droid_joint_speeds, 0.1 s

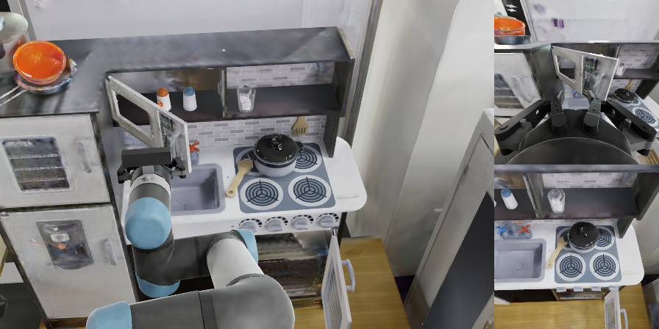R joints -173 -84 124 -200 -93 1, 591 192 541, 94 5 -34, 6 -100 0, 51. Camera -264 58 1354, 71 -6 -70, -7 -100 1

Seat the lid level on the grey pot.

[-0.10, 0.00, -0.01, 0.00, 0.15, -0.06, 0.40]
